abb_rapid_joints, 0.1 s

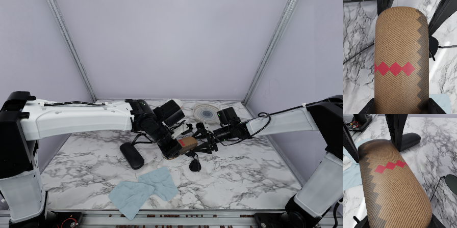R joints 26 101 49 1 -59 -47, 268 -107 95, -8 91 -41, 100 9 0, 61. L joints -61 112 92 -46 1 0, 226 -13 121, 20 -36 -91, -87 -49 0, 60. Camera -94 0 571, 77 -1 -64, 0 -100 1
T_ROB_R: MoveAbsJ [26.4,101.5,48.7,1.3,-58.9,-46.6], vmax, fine, tool0;
T_ROB_R: g_MoveTo 61.1;
T_ROB_L: MoveAbsJ [-60.5,112.0,92.2,-46.1,1.2,-0.4], vmax, fine, tool0;
T_ROB_L: g_MoveTo 59.7;

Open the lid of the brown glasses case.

T_ROB_R: MoveAbsJ [26.4,101.4,47.1,4.9,-59.0,-46.5], vmax, fine, tool0;
T_ROB_R: g_MoveTo 50.6;
T_ROB_L: MoveAbsJ [-57.8,112.5,93.6,-47.5,8.4,-0.1], vmax, fine, tool0;
T_ROB_L: g_MoveTo 53.8;
